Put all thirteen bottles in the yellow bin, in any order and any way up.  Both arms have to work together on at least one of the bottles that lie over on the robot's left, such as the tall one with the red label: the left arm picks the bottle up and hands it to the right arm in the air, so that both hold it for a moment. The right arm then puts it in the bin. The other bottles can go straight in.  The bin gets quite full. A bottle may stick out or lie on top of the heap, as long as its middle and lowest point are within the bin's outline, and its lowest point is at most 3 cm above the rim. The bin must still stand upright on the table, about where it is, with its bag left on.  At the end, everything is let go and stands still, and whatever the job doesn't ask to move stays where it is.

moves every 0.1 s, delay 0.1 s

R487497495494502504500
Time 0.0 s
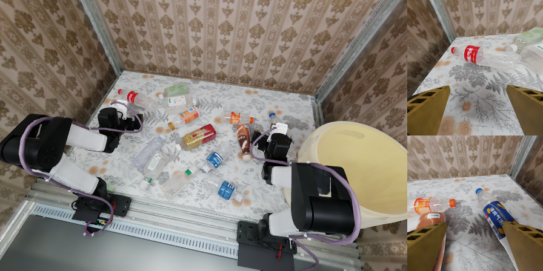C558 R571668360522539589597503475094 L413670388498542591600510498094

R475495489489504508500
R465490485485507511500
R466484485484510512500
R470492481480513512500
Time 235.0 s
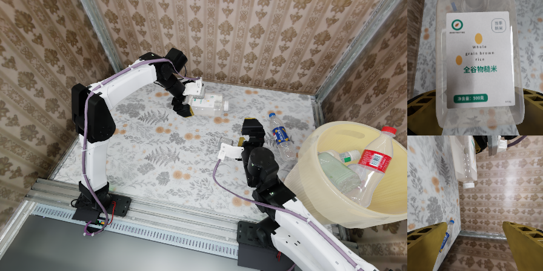C558 R534631342493512599501401512093 L493646378556583499482511402084

R480495507515491495500 L506487480499503499490
R483492504514492496500 L504491483498503500490
R485489502514492497500 L503492484
R485497502511493496500 L504490484498502500490
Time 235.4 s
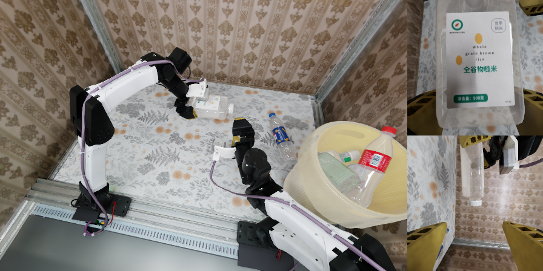C558 R528634346485505599494400504093 L497643374557582498478512403084

R487503501508493495500 L505488485499502499490
R488502500508494496500 L505486487
R489501500508494497500 L504485488500502499490
R490503500507495496500 L504484489
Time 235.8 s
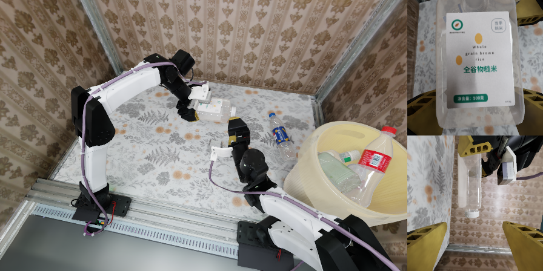C558 R525635348480500598490401498093 L499643371556582495475511404084

R490504499507495496500 L504484489501502498490
R493502497506496497500 L501487490
R495502496505497498500 L499489492
R497500495504497499500 L498489493
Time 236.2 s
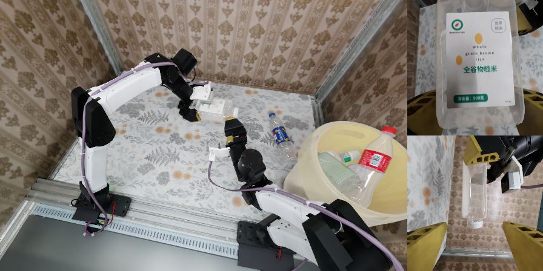C558 R523636349477498597487401495093 L500642369557582495474513404084

R498502496503498499500 L498491494
R498505496502498498500 L498491494
R498506496 L498491494
R498505496 L498493494
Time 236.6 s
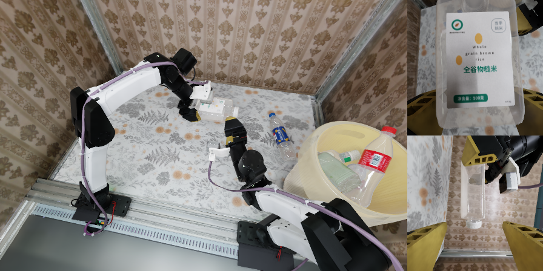C558 R523635348476496597487401492093 L500641369557582496474513404084

R499500497 L499496495
R499498499 L499500497
L499503498
L499503499
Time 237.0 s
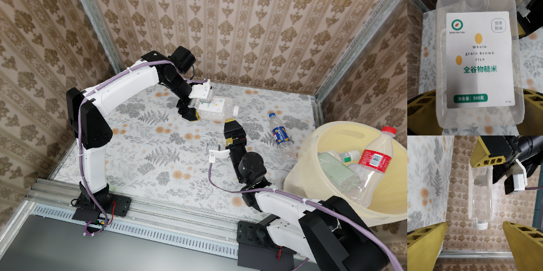C558 R522636348475494597486401491093 L500638368558581496474514404084

L500503500
R500502500 L500503500
R500502500 L500503501
L500503501
L500503501
L500503501
R500502500 L500503501
L500503501
L500502501
L500502501
L500502501
L500502500
L500502501
L500502500
L500502500
